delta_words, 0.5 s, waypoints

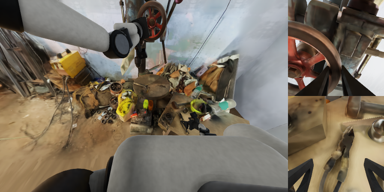R 384 685 353, -31 60 74, 92 -1 39, 78. L -24 52 501, 11 -2 99, -95 28 11, 18. Base. Camera 756, 0 72 69, 100 0 0

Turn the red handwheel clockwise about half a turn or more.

R right 0 tipaway 0 open 1 L left 3 up 22 tipaway 2 ccw 1 tipleft 21 close 5 B500500500
